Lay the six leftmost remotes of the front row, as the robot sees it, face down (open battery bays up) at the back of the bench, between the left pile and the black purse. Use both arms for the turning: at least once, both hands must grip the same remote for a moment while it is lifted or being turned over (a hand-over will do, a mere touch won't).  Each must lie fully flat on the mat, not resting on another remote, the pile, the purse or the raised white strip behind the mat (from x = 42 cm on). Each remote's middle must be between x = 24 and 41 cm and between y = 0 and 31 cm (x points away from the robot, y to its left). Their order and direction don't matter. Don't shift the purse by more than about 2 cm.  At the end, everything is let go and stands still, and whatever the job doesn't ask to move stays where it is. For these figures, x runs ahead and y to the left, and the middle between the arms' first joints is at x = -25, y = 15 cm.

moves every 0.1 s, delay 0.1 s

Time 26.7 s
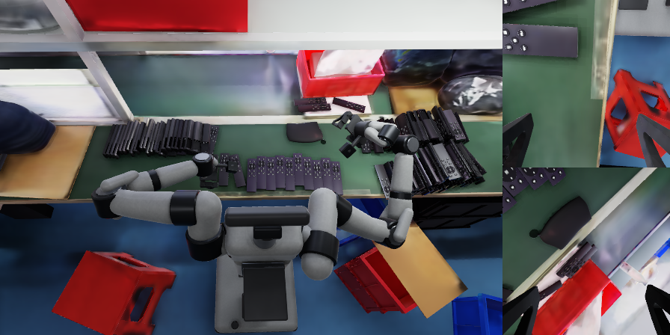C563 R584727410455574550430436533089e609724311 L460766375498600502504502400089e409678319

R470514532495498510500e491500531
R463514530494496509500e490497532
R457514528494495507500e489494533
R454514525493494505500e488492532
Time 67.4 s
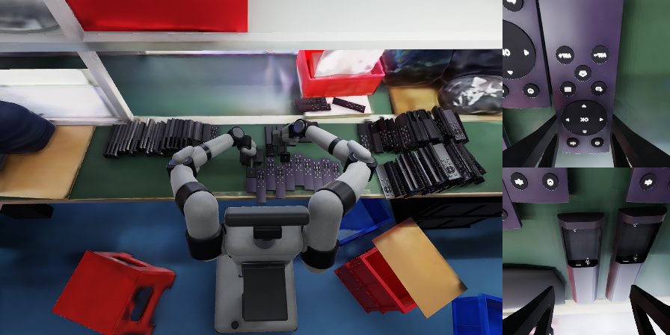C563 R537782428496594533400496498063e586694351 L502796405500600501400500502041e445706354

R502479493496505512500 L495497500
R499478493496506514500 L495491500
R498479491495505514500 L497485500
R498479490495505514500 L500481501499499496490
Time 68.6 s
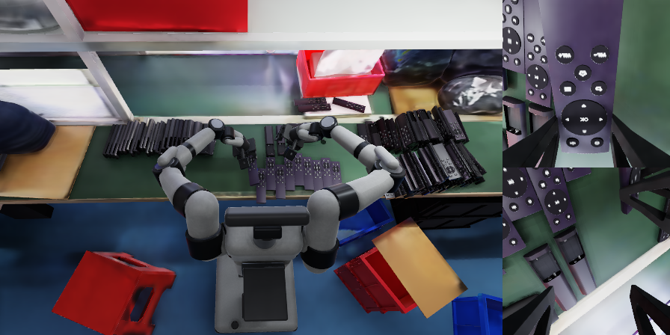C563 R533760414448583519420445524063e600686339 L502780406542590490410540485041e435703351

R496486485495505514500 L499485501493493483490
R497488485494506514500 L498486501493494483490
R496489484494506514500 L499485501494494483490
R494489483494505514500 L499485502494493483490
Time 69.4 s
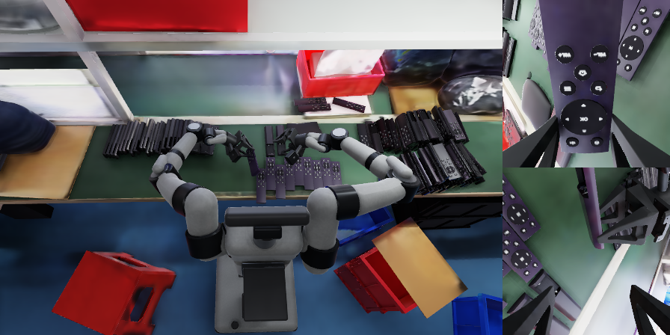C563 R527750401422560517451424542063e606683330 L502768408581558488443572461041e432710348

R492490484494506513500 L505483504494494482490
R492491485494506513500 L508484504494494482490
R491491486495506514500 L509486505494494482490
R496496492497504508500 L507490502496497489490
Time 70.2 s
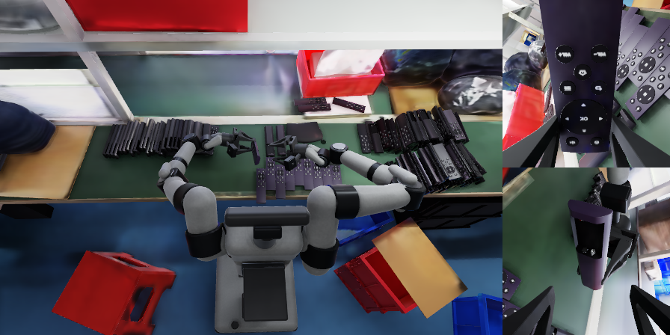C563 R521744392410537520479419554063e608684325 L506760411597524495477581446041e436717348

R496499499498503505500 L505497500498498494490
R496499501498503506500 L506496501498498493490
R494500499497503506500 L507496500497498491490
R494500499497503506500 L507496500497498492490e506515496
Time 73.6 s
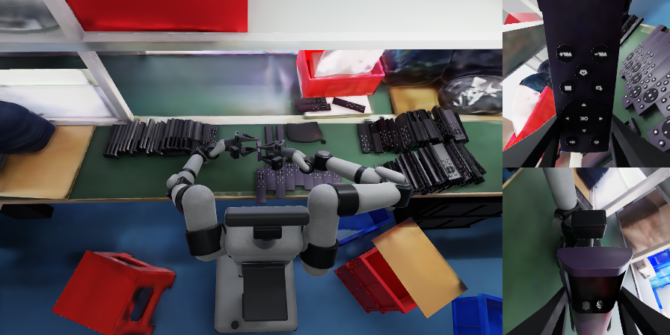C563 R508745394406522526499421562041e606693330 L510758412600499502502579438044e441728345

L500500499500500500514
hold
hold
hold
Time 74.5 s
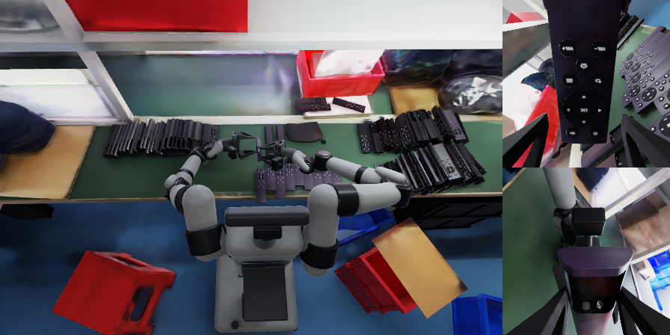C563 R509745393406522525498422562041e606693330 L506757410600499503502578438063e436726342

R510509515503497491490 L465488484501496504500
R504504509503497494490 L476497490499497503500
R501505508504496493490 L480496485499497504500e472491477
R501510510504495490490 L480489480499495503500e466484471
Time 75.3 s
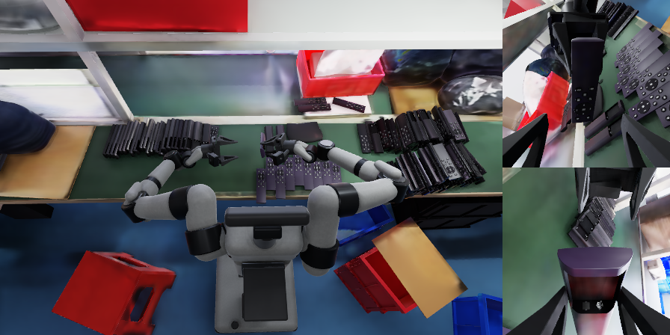C563 R512751401410540520477420555041e603693334 L488748399599508514502579439063e412712325

R502512516505496487490 L475485475500495505500
R501506512504497492490 L479493486499495505500
R500510513504497490490 L483492484499495505500
R501516515505495485490 L482487480499493505500
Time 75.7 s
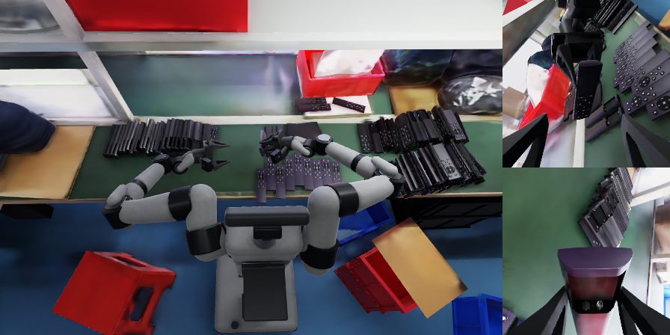C563 R512755405416550518463421550041e601693337 L481743391597513520502579438063e405699317

R501512516505496487490 L482488482500495505500
R499511517506496487490 L484493490500495506500
R500518519507495483490 L491494491500495505500
R500520522507494481490 L495496493500497503500
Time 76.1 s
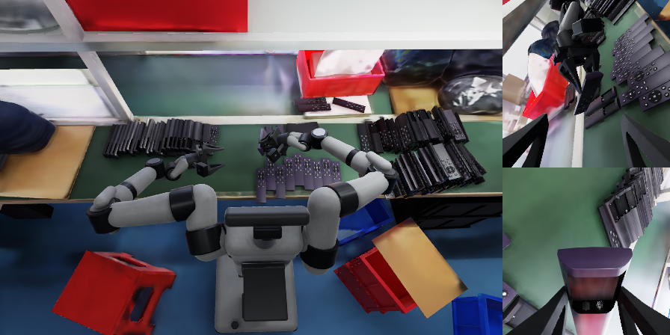C563 R512761411426565517446427541041e597694342 L476739385594519527502578438063e403687311

R498518521507493481490 L496498499
R498519520508493481490
R497521519508493481490
R498522518507494481490
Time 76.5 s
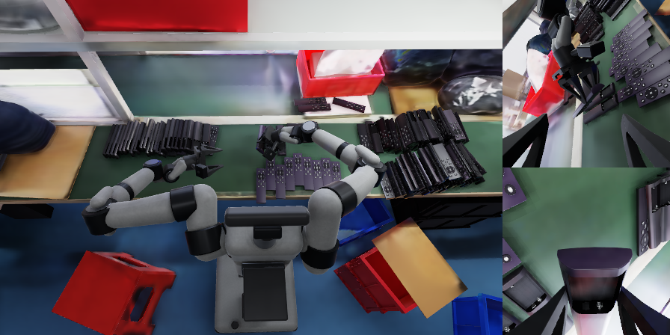C563 R512770419446582518422443526041e589695349 L474738384593521529501578438063e403683309

R498523517507494480490
R498524515507493480490
R497525513507493481490
R498525511506493481490
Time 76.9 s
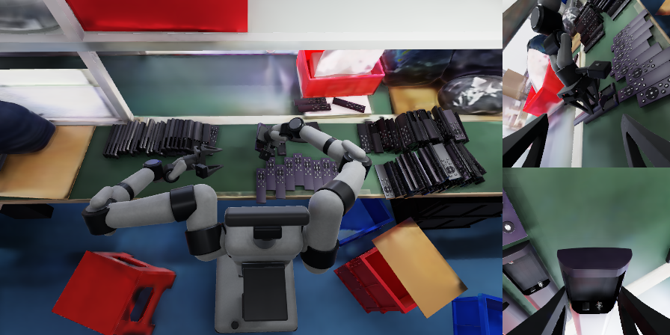C563 R512780425467591523408463514041e580697354 L475738384593521529502578438063e403683309

R499526511507494481490
R499515507504496488490
R498513505504496489490
R502517505505495486490
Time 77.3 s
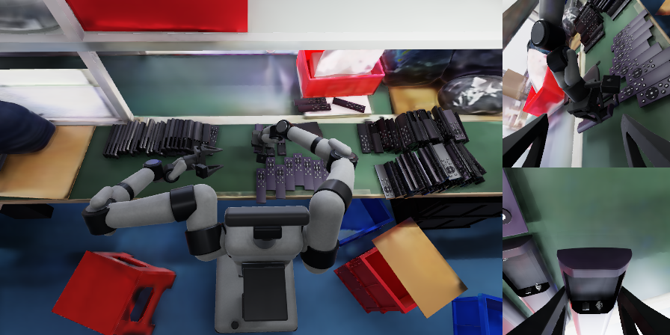C563 R510787428483594528402480505041e572700358 L475738384593521529502578438063e403683309

R503516504504496487490
R499512502503497491490
R500511503503498492490
R503513502503498492490
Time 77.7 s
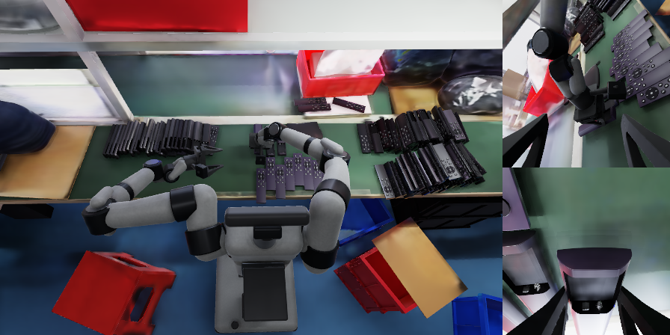C563 R511791430495594532400495499041e567701359 L475738384593521529502578438063e403683309

R502510501502499494490
R502509500501500497490
R503508501
R504509500
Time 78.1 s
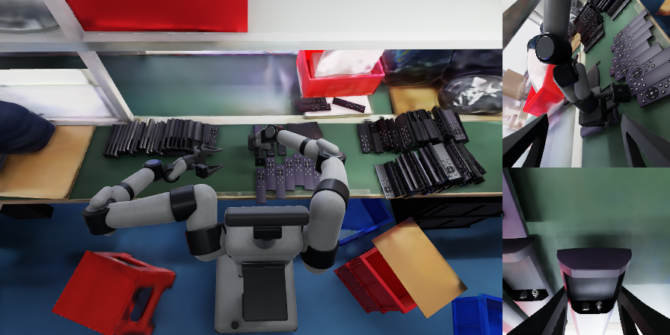C563 R511794430498594534400499498041e565702359 L475738384593521529502578438063e403683309

R502508500
R500507500
R500506501
R500504501
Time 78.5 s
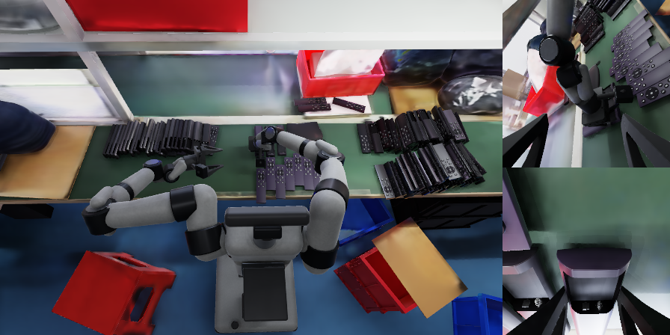C563 R511796430499594534400500498041e564703359 L475738384593521529502578438063e403683309

R500503501
R500502500
R500502500
R501502501
hold
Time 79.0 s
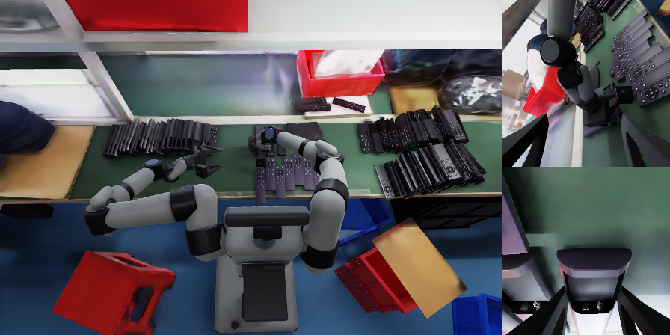C563 R511796430499594534400500498041e564703359 L475738384593521529502578438063e403683309

hold
hold
R501501500500500500514
R500501500500500500510
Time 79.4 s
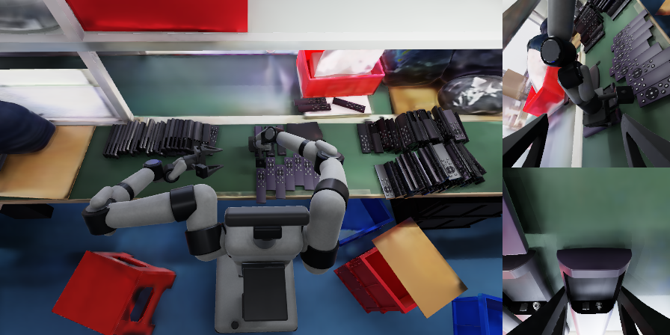C563 R511796430499594534400500498043e564703359 L475738384593521529502578438063e403683309

R500501500500500500507
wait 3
R500496500
R502493500
R502485500
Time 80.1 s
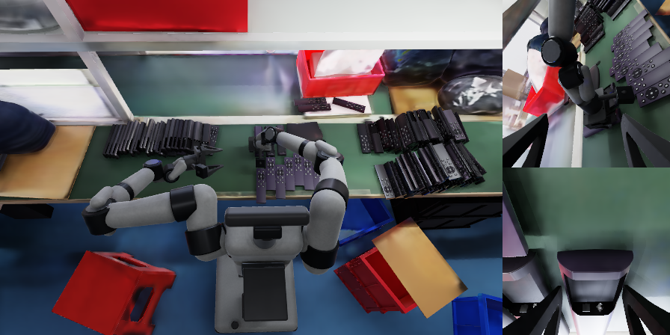C563 R511797430499594534400500498050e564703359 L475738384593521529502578438063e403683309

R501479500
R502472493498500499508
R502470484496500499508
R503475474495500498505
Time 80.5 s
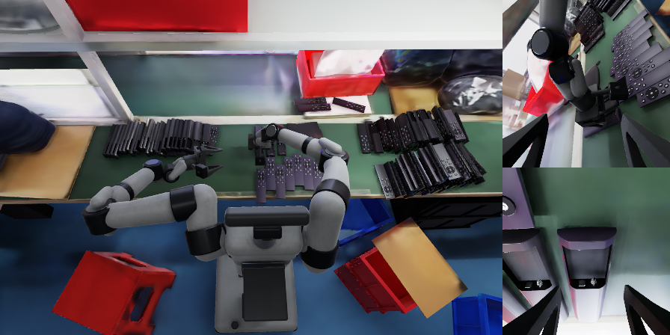C563 R510787427498595532400498498057e569699358 L475738384593521529502578438063e403683309

R505482467494500498500
R505488467494501498500
R506491468495501499500
R504492466495501499500
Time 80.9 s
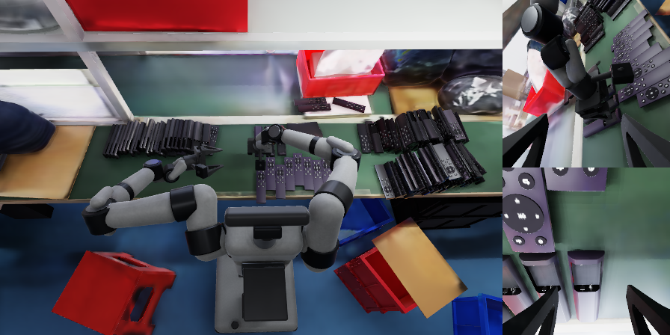C563 R511783416498597525400499498057e575694356 L475738384593521529502578438063e403683309

R504495465495501499500
R504496466495501499500
R504496464494501499500
R503498465494501499500
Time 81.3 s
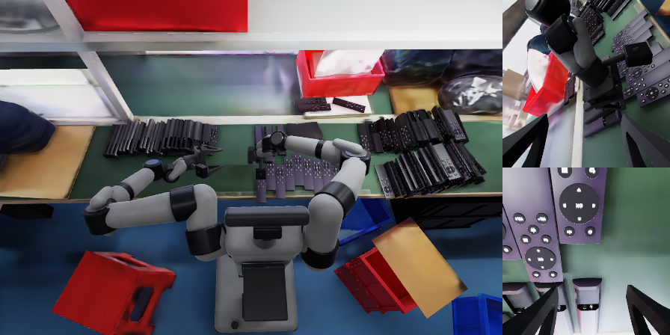C563 R511781402498598519400498499057e581691353 L475738384593521529502578438063e403683309

R503499465495501499500
R504500465495501498500
R504501466495500498500
R503500480496500499500
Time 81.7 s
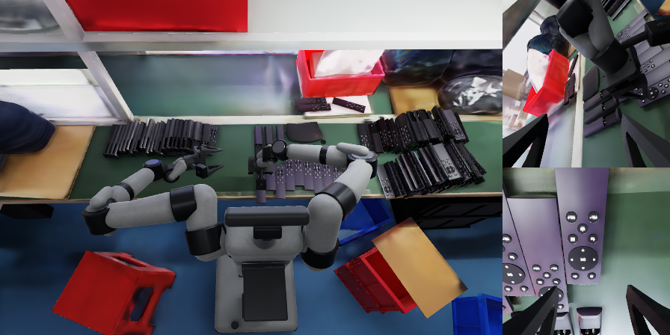C563 R511782386499599511400499500057e585689351 L475738384593521529502578438063e403683309

R503500484496501499500
R503501483496501499500
R502502481496500499500
R502503483497500499500
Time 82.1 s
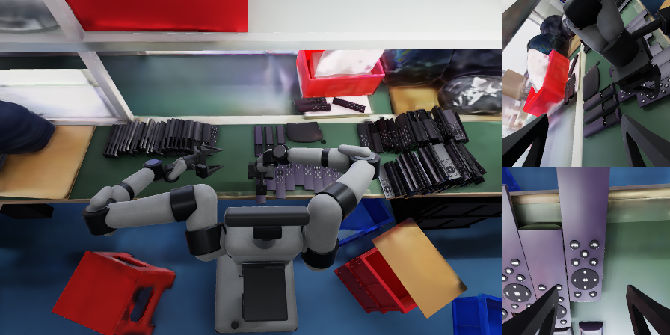C563 R512782382499600508400499501057e586689350 L475738384593521529502578438063e403683309

R502502487
R502502487497500499500
R502501491
R502502492497500499500
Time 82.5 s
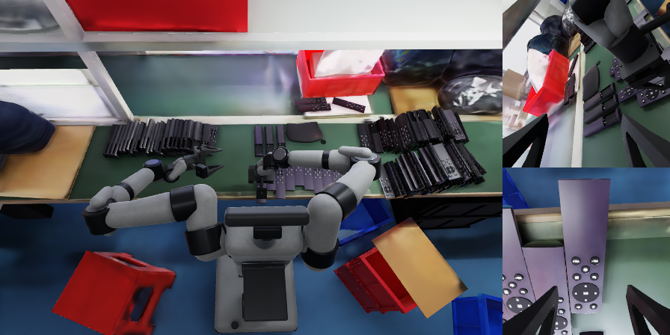C563 R512783378499600506400499501057e587689349 L475738384593521529502578438063e403683309

R502503490496500499500
R502504490496500499500
R502504490496500499500
R503503492497500499500
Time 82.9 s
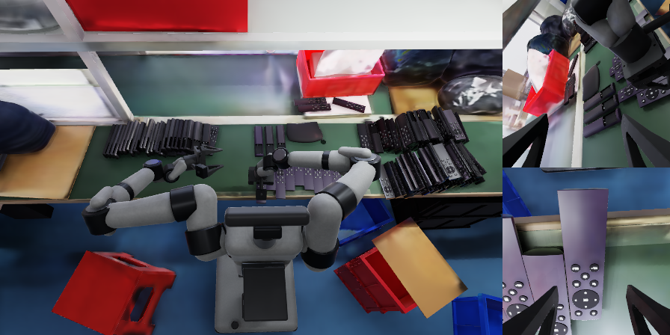C563 R511784376498600503400498502057e587690349 L475738384593521529502578438063e403683309

R504503494
R503501495
R503501496
R503501496
R503501496
R502501497
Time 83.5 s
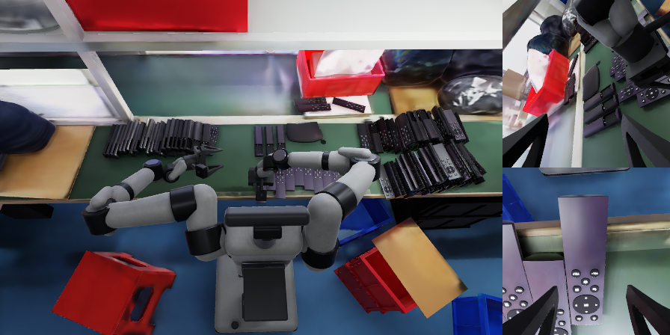C563 R512785375499600502400499502057e587690349 L475738384593521529502578438063e403683309

R501500498
hold
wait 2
R501504490
R501507481
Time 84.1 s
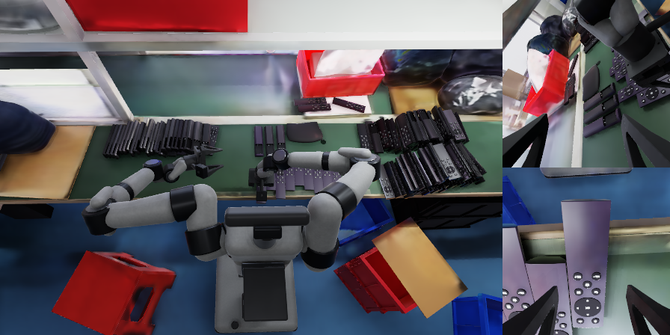C563 R512785374500600501400500502057e587691349 L475738384593521529502578438063e403683309

R500513476
R498516480
R497514489
R495510495
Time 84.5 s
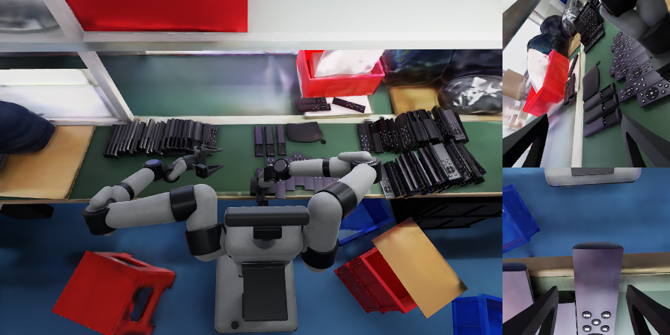C563 R514791365502600499400502502057e588693347 L475738384593521529502578438063e403683309

R495510502
R496513504
R497512503
R497508503
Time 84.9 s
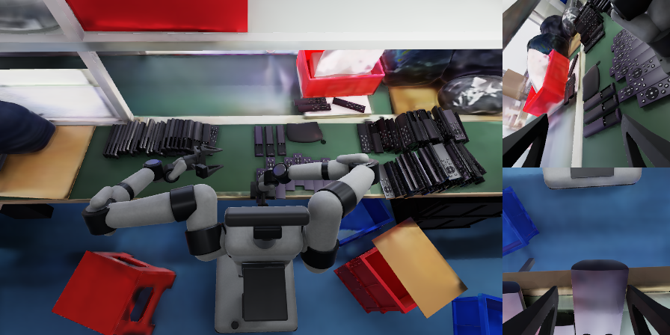C563 R514795364501600499400501502057e588696347 L475738384593521529502578438063e403683309

R496503503501500501493
R497501503501501501493
R497500503
R497500503
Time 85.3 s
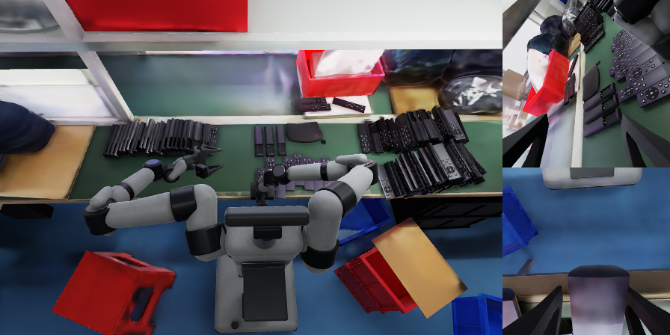C563 R514797364501600499400501502050e587697348 L475738384593521529502578438063e403683309

R497499503
R497499503
R497499503501500501482
R497499502501500501482
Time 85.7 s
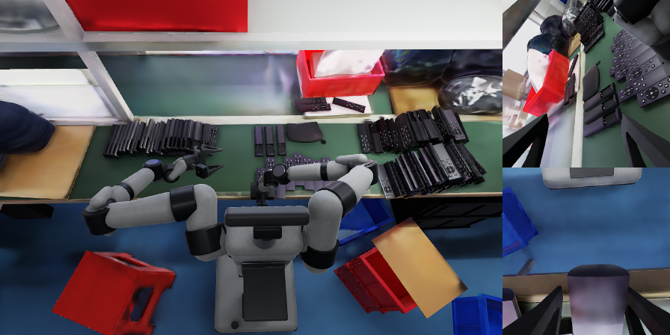C563 R514797364501600499400501503046e587697348 L475738384593521529502578438063e403683309

R499500502501500500491
R499500501501500500491
R500500501500500500491
hold
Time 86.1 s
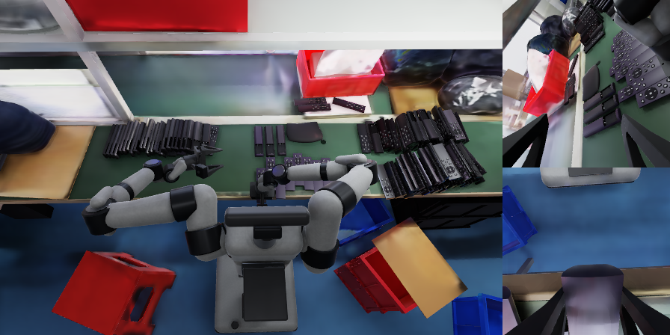C563 R513797365501600500400501503042e587697348 L475738384593521529502578438063e403683309

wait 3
R501497499
R502493500
R501484501
R500475502
R500471505499501505490
R502472507498502509490
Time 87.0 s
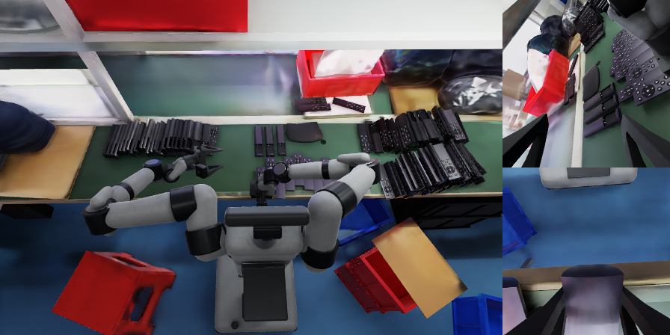C563 R512790365497600499400497503042e590693346 L475738384593521529502578438063e403683309

R503474507496505514490
R501473506495506517490
R501473508495506518490
R501474508494506518490
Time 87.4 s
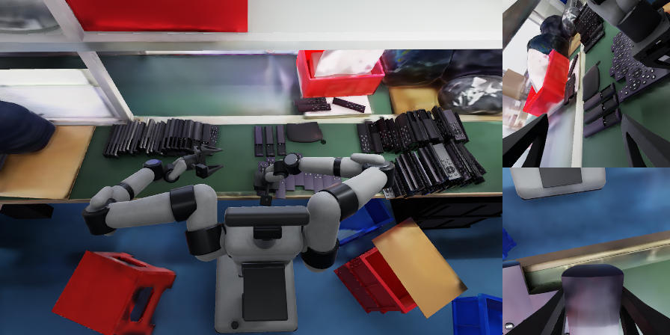C563 R513781367478597493403479510042e595688342 L475738384593521529502578438063e403683309

R501475509494506519490
R502477510494506519490
R503479510493507518490
R501477511493507518490
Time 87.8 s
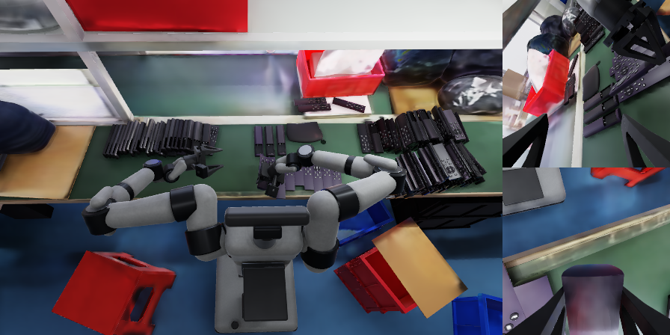C563 R512770372449585488415453522042e600686337 L475738384593521529502578438063e403683309

R501477511494506518490
R501478512494506518490
R501479513493507519490
R500479513493506519490
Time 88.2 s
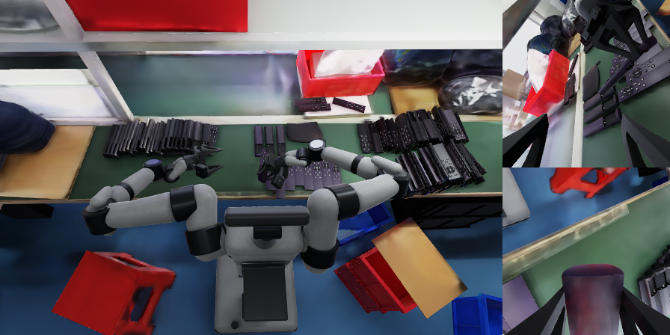C563 R512762376430570486430437532042e602687335 L475738384593521529502578438063e403683309

R499479513493506519490 L505502503
R497479514494506519490 L510504505
R496479514494506518490 L522507509
R495480513494505518490 L530510512
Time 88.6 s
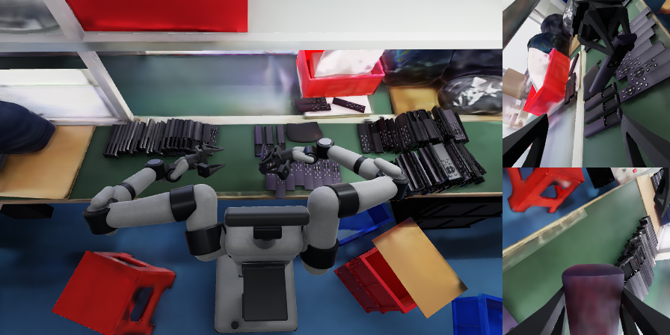C563 R511753383412546488454424546042e603692335 L478739386593521530502578438063e403686310

R496486508496503512490 L525507508
R495488508496503511490 L523507508
R493485509496504513490 L522509510
R493486510497504513490 L523508510
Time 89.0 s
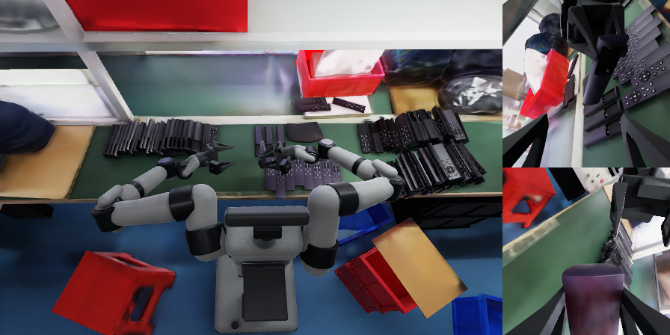C563 R510749386406532490468421552042e602695336 L487742390593521529502578438063e404692314

R496492504498501507490 L513505505
R495493504498502507490 L509506505
R494492504498502509490 L509508507
R493493503497502509490 L511507506
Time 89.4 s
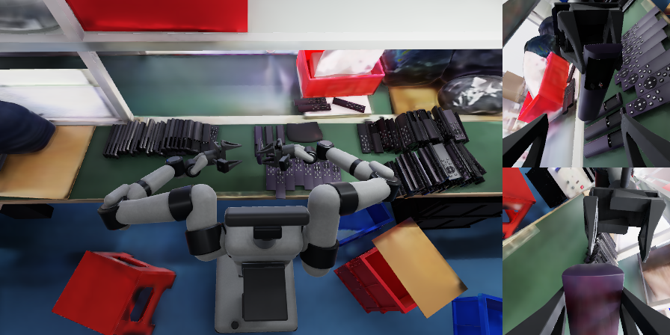C563 R508746388402521493479420556042e601699337 L493743392594520529502579438063e405698316

R494495503497502507490 L508505505
R496494503499502506490 L505505504
R497494503499501505490 L504506504
R498496501500500503490 L502505503
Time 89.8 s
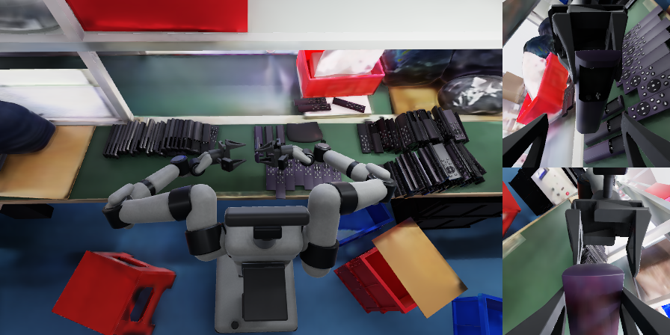C563 R506745389401511496488420559041e600703337 L497744394594520529502579438063e406701318

R497496501499501505490 L502505503
R497496501499502507490 L503505503
R496498499498501507490 L504505504
R497498500498501506490 L503505503
